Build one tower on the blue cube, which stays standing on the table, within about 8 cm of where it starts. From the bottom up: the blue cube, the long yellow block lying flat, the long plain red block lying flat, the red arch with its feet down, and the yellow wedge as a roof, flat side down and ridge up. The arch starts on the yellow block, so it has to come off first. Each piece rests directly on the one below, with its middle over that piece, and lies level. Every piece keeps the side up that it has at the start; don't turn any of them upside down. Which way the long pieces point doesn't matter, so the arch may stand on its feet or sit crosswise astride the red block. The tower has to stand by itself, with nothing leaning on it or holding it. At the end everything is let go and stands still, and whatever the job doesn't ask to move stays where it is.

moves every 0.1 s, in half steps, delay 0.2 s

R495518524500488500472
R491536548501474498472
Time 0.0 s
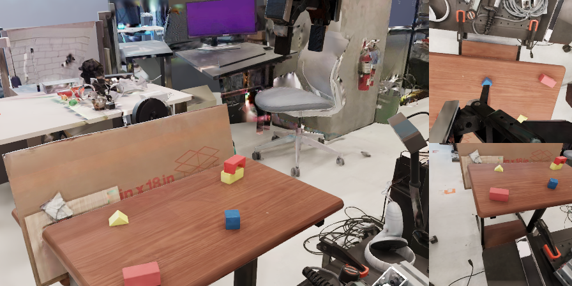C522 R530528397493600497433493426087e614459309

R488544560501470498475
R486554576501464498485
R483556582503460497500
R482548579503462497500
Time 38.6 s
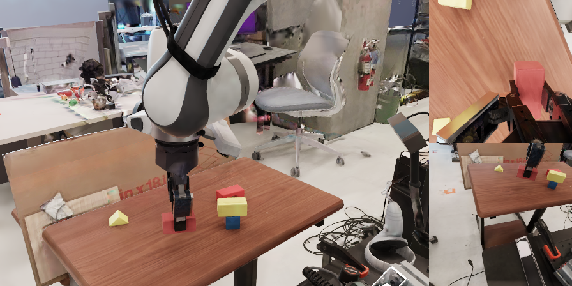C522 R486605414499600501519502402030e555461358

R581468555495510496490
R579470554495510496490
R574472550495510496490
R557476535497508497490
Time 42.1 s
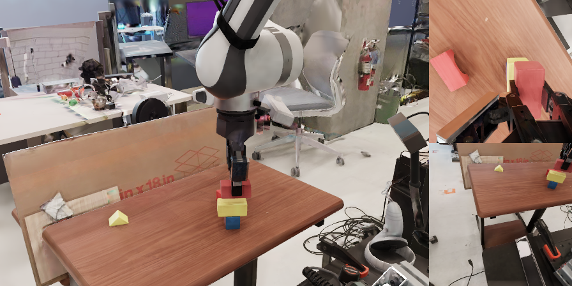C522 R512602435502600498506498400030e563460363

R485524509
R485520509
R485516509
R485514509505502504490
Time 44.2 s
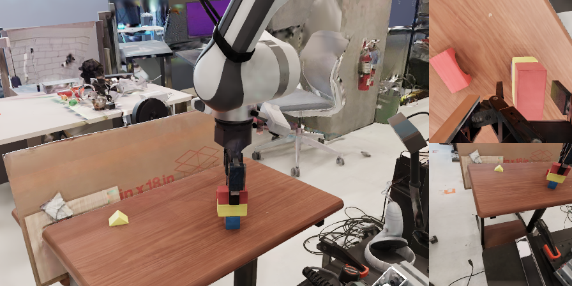C522 R510606436500600500506500400059e560461365

R502496496
R502496496
R502496496
R502496496
R502496496
R502460496
R502424496
R503416525498488499500
R506422552499476497500
R512448559499474497500
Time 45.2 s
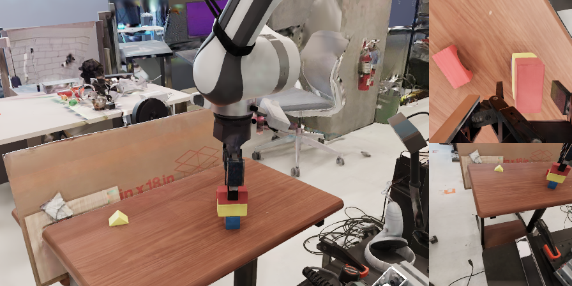C522 R508600436499600500505500400059e562460364

R516480576500468496500
R516504587500464494500
R512516581500468494500
R507536583499466493500
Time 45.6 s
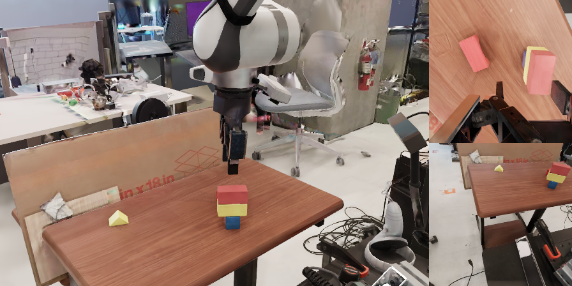C522 R509592445498600500518501402059e565459364

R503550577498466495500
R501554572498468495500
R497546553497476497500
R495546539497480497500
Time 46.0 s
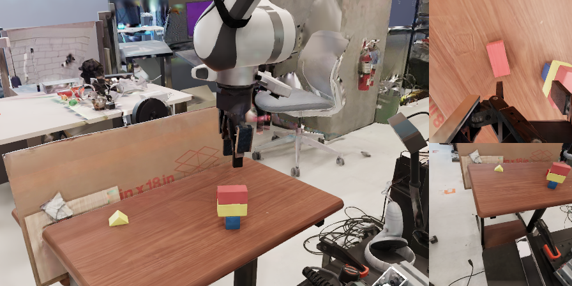C522 R511595455499600501533501405059e562463369

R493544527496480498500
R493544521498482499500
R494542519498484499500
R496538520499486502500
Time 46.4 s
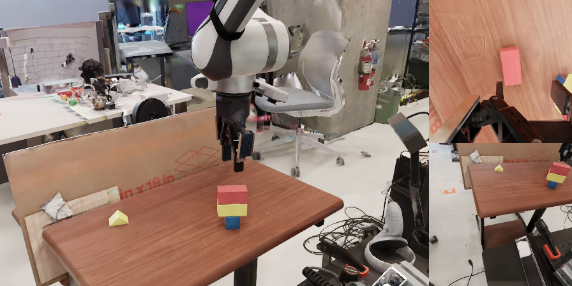C522 R511600459501600500541500409059e559466374

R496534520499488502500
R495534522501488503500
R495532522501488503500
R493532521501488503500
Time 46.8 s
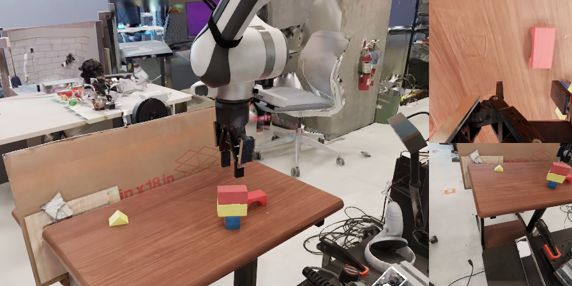C522 R511603460501600499545499411059e558468376

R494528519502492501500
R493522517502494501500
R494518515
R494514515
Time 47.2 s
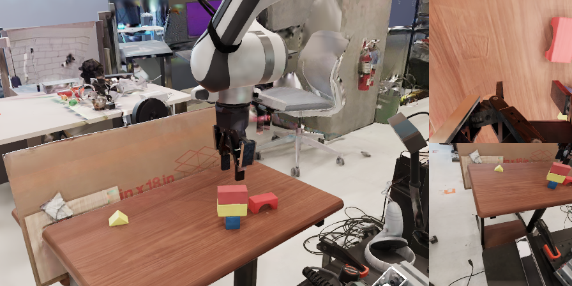C522 R511606461501600499547498412059e557470378

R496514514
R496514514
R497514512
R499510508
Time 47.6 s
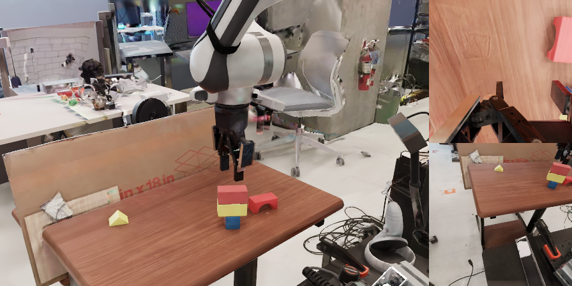C522 R510606461501600499548499413059e557470378

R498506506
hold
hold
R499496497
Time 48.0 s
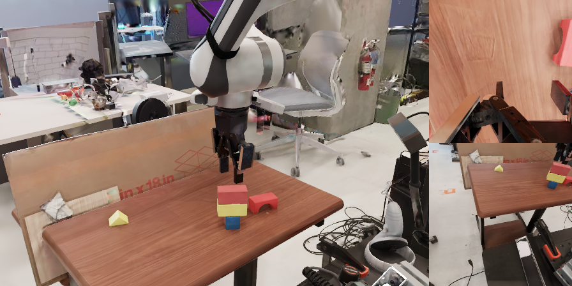C522 R510608463501600500549499413059e556471380

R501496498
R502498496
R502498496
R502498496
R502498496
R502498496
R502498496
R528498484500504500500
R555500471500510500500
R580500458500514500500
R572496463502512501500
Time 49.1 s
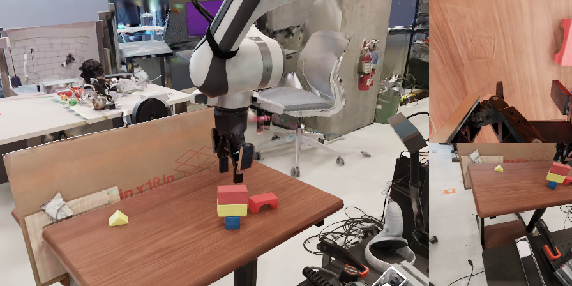C522 R511608462501600499548499412059e557471379

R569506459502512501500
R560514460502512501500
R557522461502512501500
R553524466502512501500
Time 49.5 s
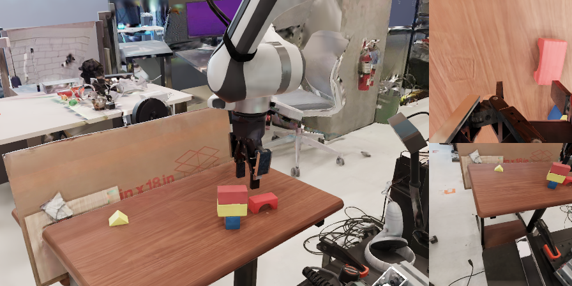C522 R521610458500600499543499410059e560469378

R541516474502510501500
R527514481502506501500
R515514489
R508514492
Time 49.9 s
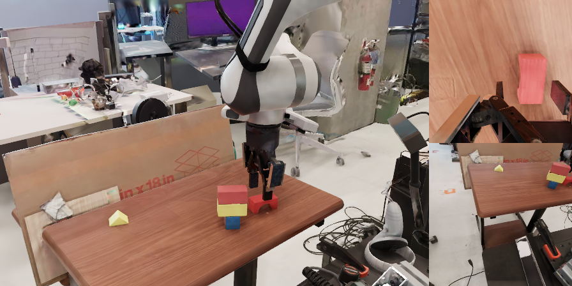C522 R527615454500600499539499408059e561468378

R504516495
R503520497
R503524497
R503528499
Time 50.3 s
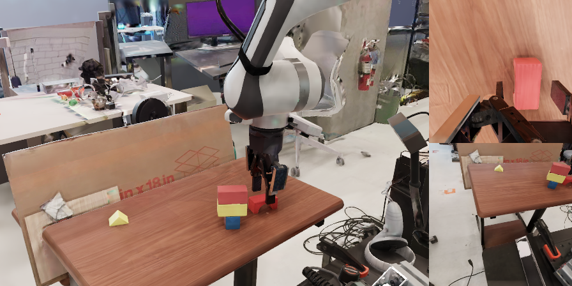C522 R528616453500600500538500408059e561468378

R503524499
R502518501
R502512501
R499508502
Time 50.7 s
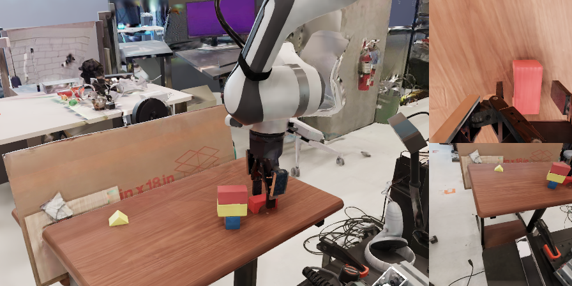C522 R528619453500600500538500408059e561469379

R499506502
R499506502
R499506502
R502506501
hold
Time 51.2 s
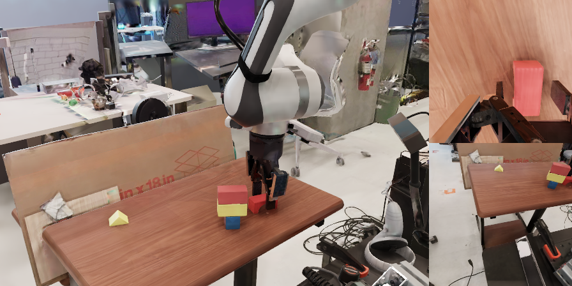C522 R528619453500600500538500408059e560469380

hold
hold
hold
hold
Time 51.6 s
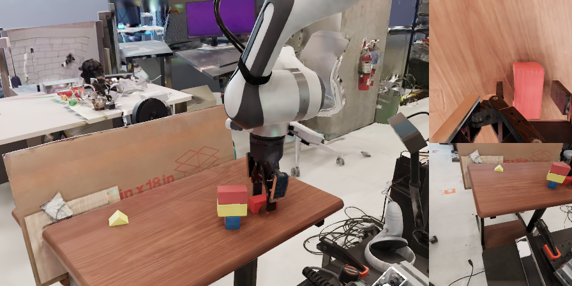C522 R529620453500600500539500408059e560470380

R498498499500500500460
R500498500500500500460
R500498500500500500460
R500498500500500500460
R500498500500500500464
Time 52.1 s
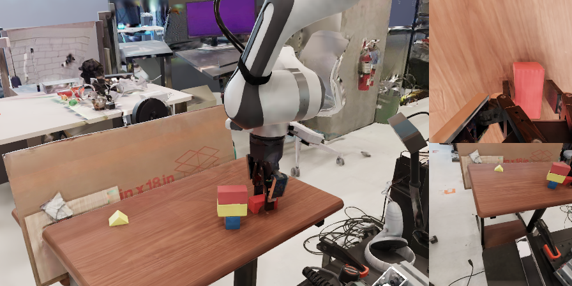C522 R528620453500600500539500408036e560470380

R500498500498500499470
R500498500498500499470
R500498500498500499470
hold
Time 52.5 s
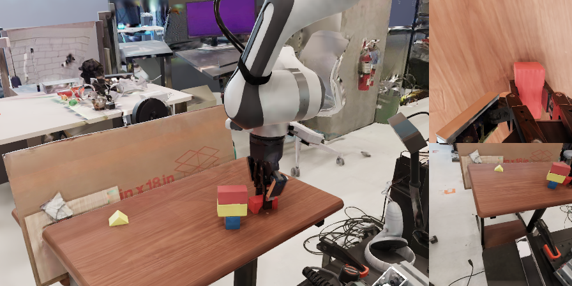C522 R528620454500600500539500408030e560469380

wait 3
R501474498
R501448498
R501404498500510500490
R502368494501520498490
R493348480501530498490
R482342464502532496490
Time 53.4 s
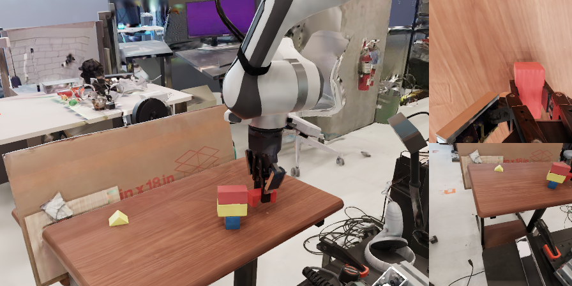C522 R527612455499600499535500406030e563466376

R465376442502532496490
R456414428502528494490
R459452422502526494490
R476478438500518494490
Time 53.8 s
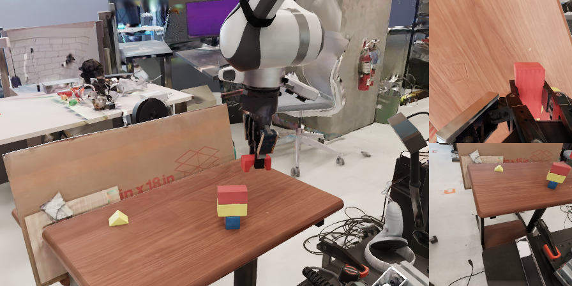C522 R521591451497600499521500402030e568459366

R483496447500516494490
R487504458502514494490
R488508460502514494490
R487508464504512495490
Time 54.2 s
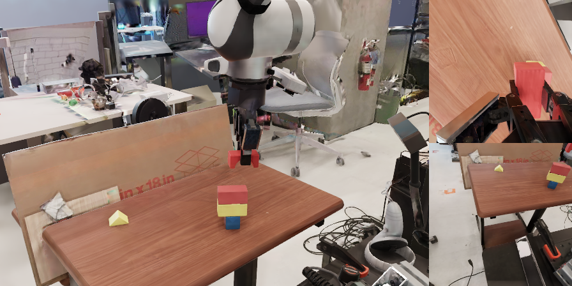C522 R515589443498600498513499401030e569457361

R487506469504510495490
R491504475506508496490
R491504479506506496490
R495504481506506496490
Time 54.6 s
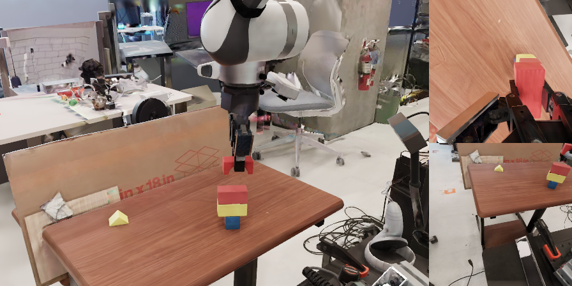C522 R512590439499600497508497400030e569457360

R494504482505506498490
R494504482507506499490
R496504488507504499490
R499502491507504499490
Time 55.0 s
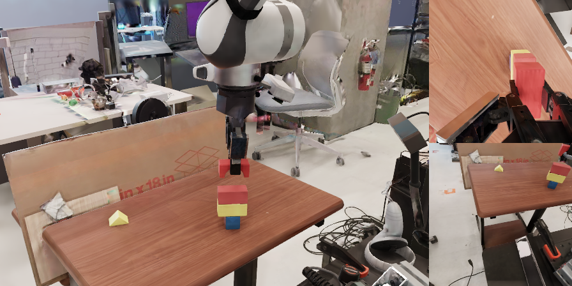C522 R510591437499600497506497400030e568457360

R502502494507502499490
R503500497507502499490
R503500497507502499490
R503500497507502499490
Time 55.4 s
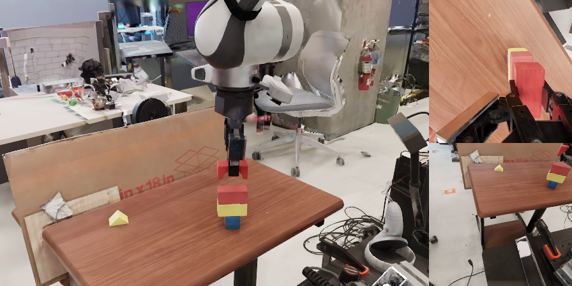C522 R510591436499600497505497400030e568457360

R504500495507502499490
R504498495
R503498497
R504496500
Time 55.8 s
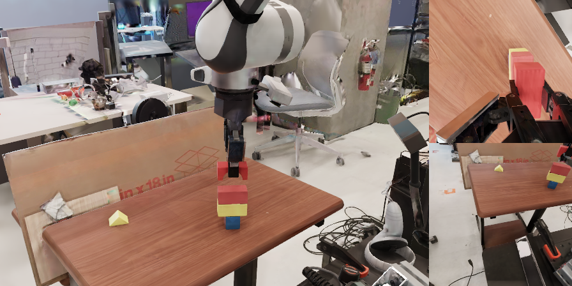C522 R510592436500600499504499400030e568457359

R503498503
R503500503
hold
hold
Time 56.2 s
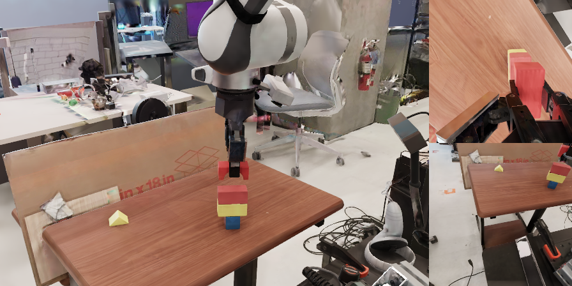C522 R510591436500600500504500400030e569456359

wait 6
R499512502
R499520502500496500490
R498526504
R497530503
R497530503
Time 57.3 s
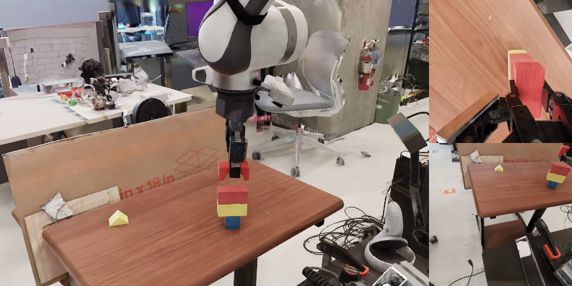C522 R511592435500600500504500400030e568457359

R497528503
R495524502
R495520502
R495516502
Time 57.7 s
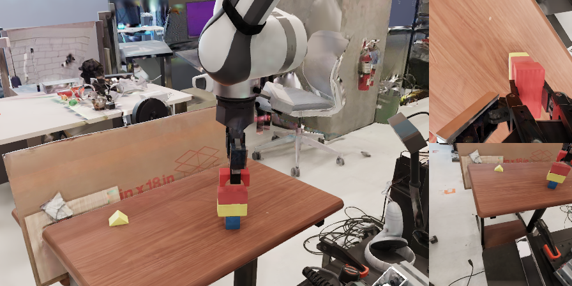C522 R511596436501600501504501400030e567457360

R495512502
R494508500
R494506500
R494506500
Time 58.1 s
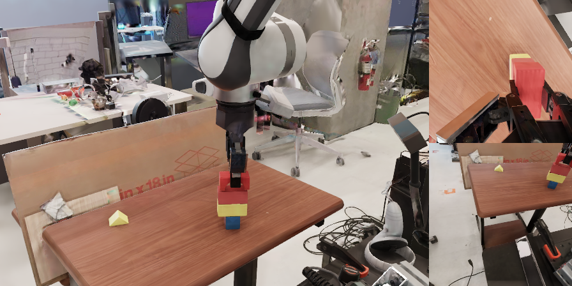C522 R511597436501600501505501400030e566458361

R494506500
R494504500
R496502500
R496500500
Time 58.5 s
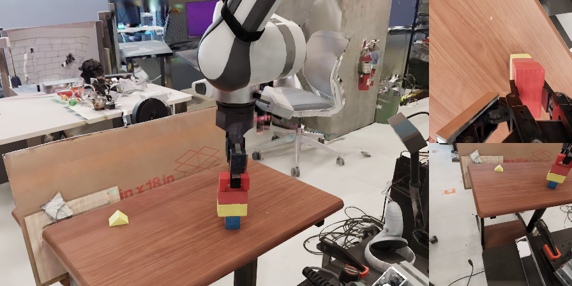C522 R511597436501600501506501400030e566458361

hold
hold
hold
hold
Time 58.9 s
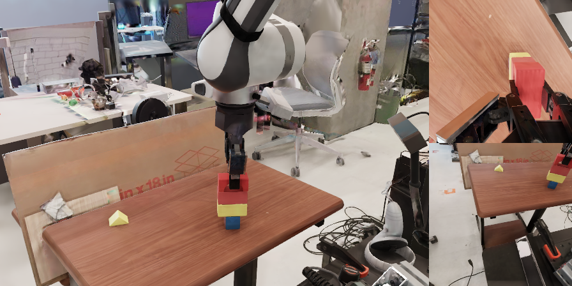C522 R510598435500600500506500400030e566458362

hold
R501500503498500499530
R501500503498500499530
R502500501498500499530
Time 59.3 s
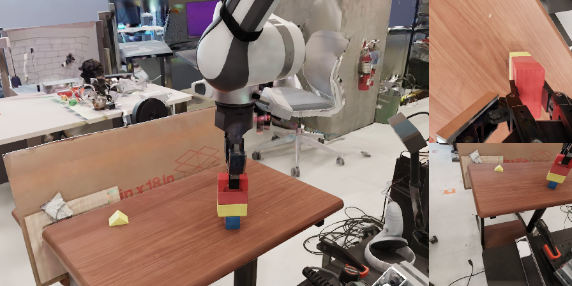C522 R510598436500600500505500400030e565458362

R501500498498500499522
R502500496498500499513
R502498496
hold
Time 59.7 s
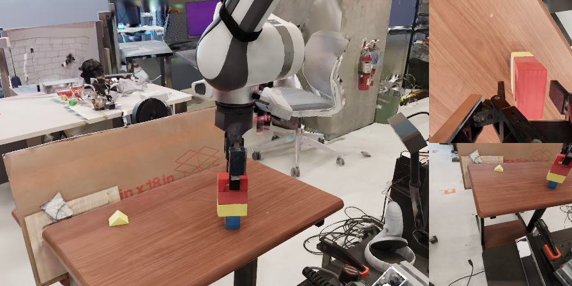C522 R510598436500600500505500400060e565458362

hold
hold
hold
hold
hold
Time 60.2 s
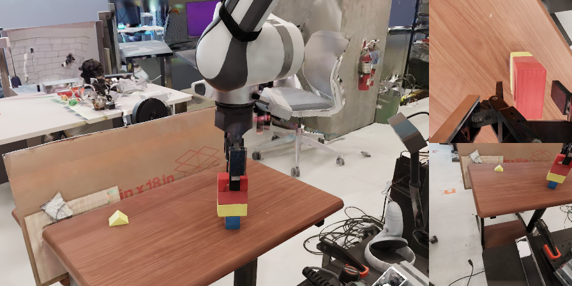C522 R510598436500600500505500400060e565458362

hold
R500462500
R500426500
R471428501502496501500
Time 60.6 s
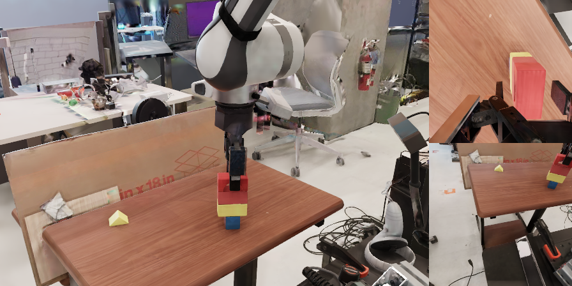C522 R510597436500600499505499400060e566458362

R443440502502492501500
R428466501503490499500
R418496500503490497500
R410518504502492496500
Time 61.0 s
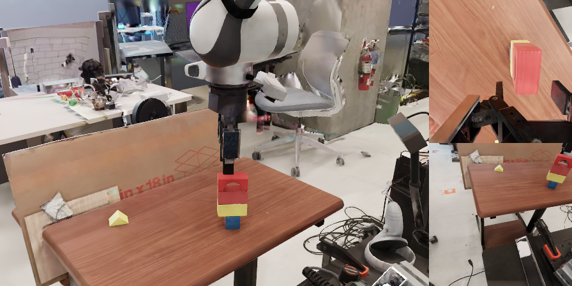C522 R504588436499600499508499400060e567457360

R407532509502492496500
R403540514502494496500
R400544517502494496500
R400544517502494496500
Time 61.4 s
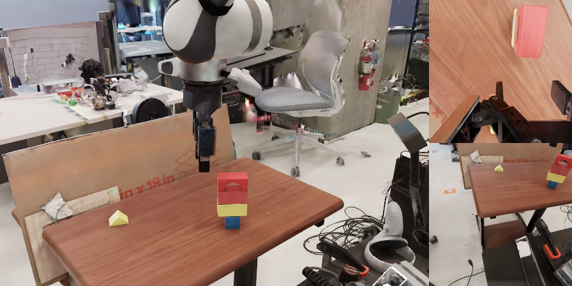C522 R491589436498600499515499401060e561460362

R398544516502494496500
R399544514502494496500
R399544514502494496500
R401546515503494497500
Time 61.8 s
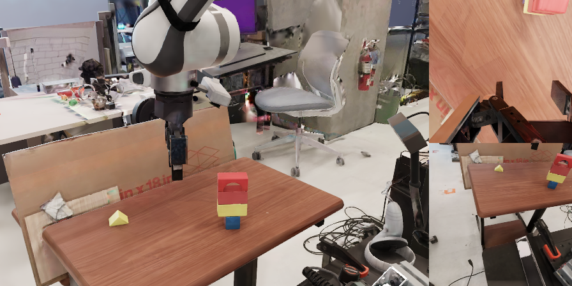C522 R477594437499600499520499402060e552466367

R400546517503494497500
R407546516503496497500
R428538516504498495500
R439536516504498495500
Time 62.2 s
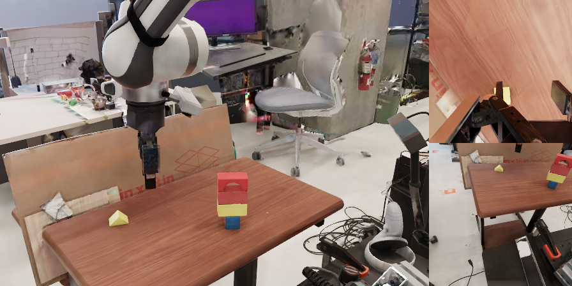C522 R464599437498600498525499403060e545473371

R448532515504498495500
R453530513504498495500
R460526512506498496500
R466524510506498496500
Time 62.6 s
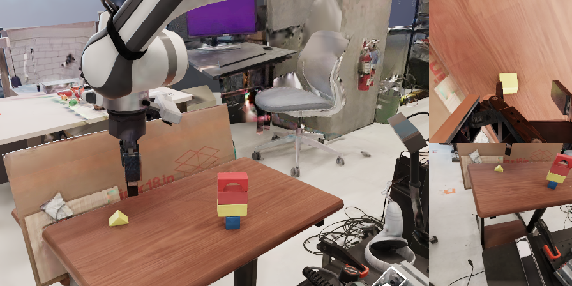C522 R456603438498600497527498404060e539479374

R472522510506498496500
R476520510506500496500
R478518511506500496500
R479518509506500496500
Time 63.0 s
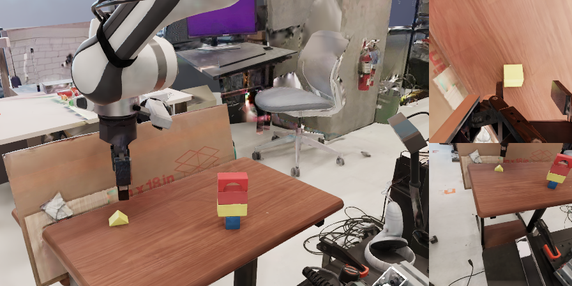C522 R452605439498600497528498404060e537483375

R480518507507498494500
R484514506507500494500
R489512506507500494500
R495510507507500494500
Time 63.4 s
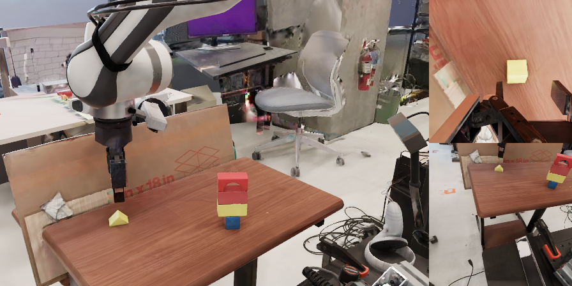C522 R450607439498600497529498404060e535485376

R497508507507500494500
R500508506507500494500
R500508506506500496500
R500506506506502496500
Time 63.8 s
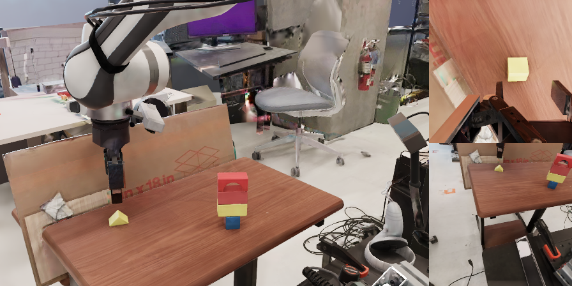C522 R449607439498600497529498404060e534486376

R500506504
R500502504
R500500504
hold
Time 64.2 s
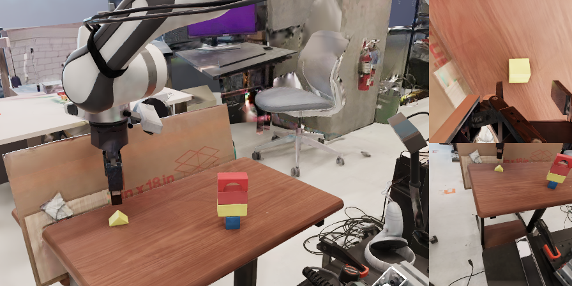C522 R449608439500600499528499404060e534487376

hold
hold
hold
hold
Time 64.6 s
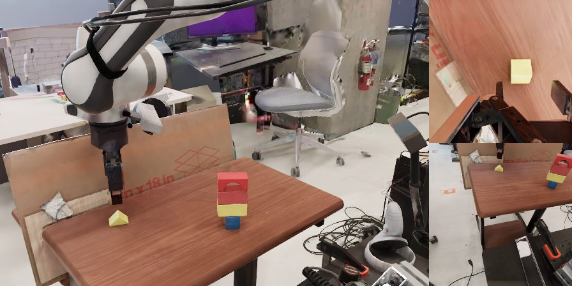C522 R449608440501600500528500404060e533487376

hold
R499520497
R501536498
R500548500
R497546501
R495540502
R494532504
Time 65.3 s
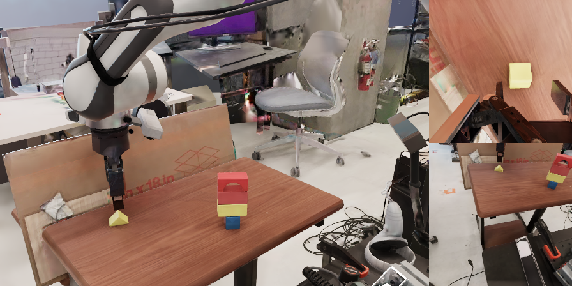C522 R450613439502600499528499404060e533489376

R491524505
R491522505
R491522505
R491522505
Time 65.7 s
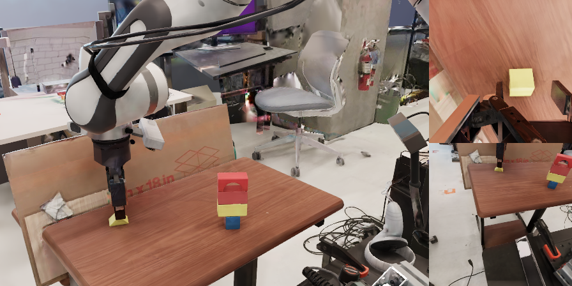C522 R450617439502600499528499404060e531491377

R491520505
R491514505
R491510505
R491506505
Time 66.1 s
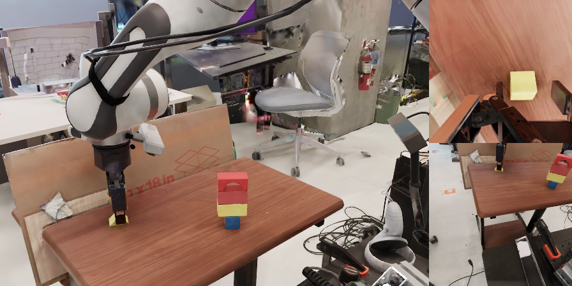C522 R450620439502600499528499404060e531492378

R492502503
R494502504
R494502504
R495502502
